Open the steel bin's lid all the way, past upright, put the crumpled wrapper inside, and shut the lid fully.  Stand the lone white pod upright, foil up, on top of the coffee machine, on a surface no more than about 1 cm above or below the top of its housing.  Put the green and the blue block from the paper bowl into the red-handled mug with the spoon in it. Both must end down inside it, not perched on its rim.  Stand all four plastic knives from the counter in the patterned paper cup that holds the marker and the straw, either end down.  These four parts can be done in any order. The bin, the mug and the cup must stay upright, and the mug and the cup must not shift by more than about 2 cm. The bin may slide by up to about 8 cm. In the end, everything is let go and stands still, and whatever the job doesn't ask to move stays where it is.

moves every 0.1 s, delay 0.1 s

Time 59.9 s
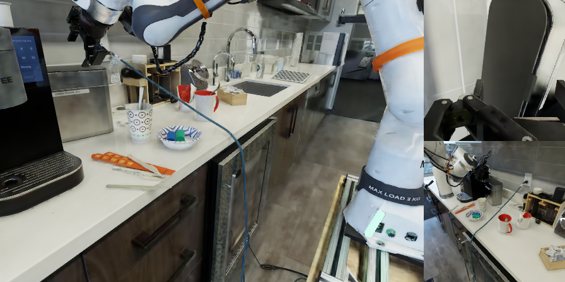C523 R403518439437564544553577463082e558460399

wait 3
R503503499498503499500
R506506497497505499500
R513513492493512497500
R520520486489519495500
R528528479485526493500
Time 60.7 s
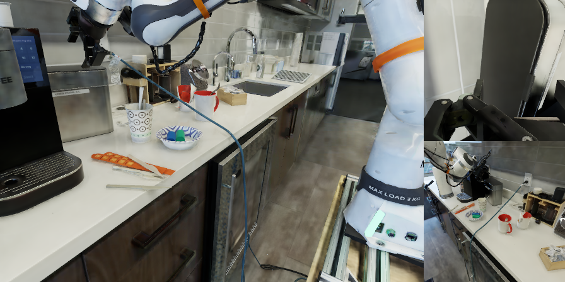C523 R405521438441567545551574457082e557460398

R534531475482531493500
R538532473481534492491
R540531474480535492491
R541530475481535492484
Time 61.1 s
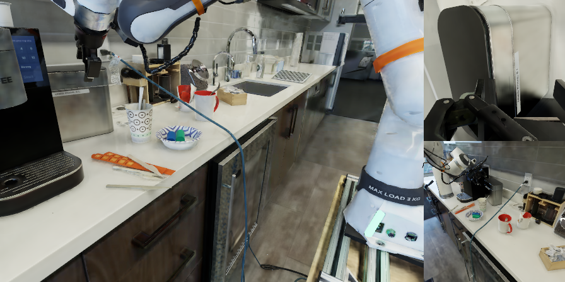C523 R412531430461579547541561432073e556460395

R540529476481536492491
R539530476481536492484
R537532475480536492492
R535534474480535492485
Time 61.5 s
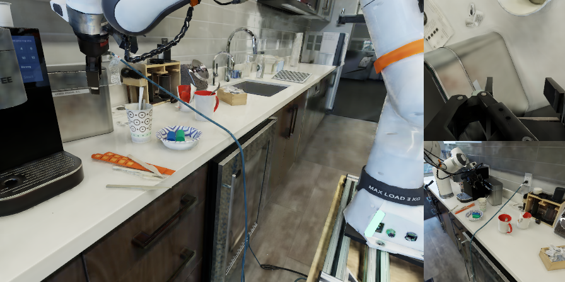C523 R423540423482589542518545412055e554461393

R534534473480535492491
R534534473480535492484
R534533472480536491491
R534532471480536491485
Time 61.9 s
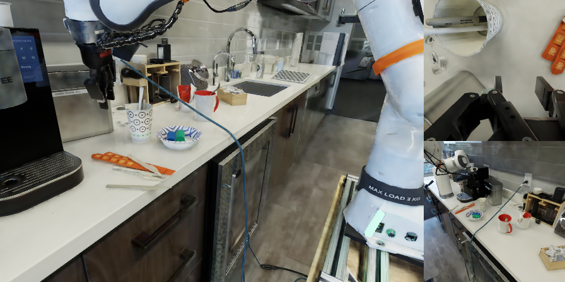C523 R433550416500596527490526404037e551463394

R534532471480536491491
R535531472480535491494
R536531472480535490500
R535527474481533491500
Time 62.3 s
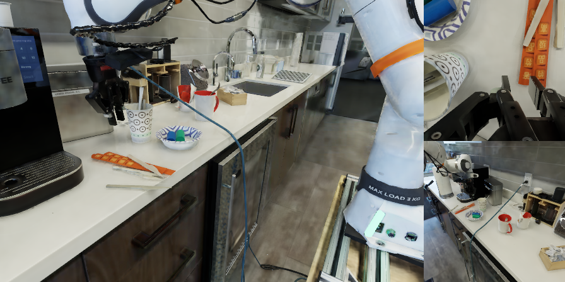C523 R440559409511599508464512407028e550466396

R535525475483531491500
R530518478487524492500
R526512481490519493500
R519505485494513495500
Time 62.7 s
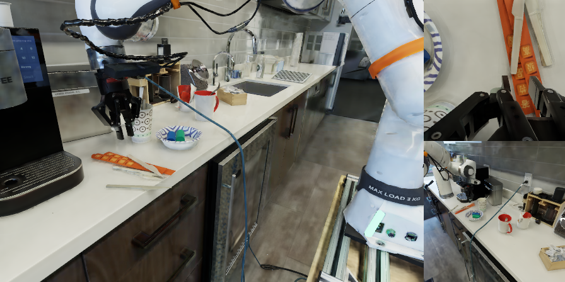C523 R447568404518598488440501420028e550468399

R515500488496509496500
R512498491497506497500
R511497492497505498500
R512497493498504498500
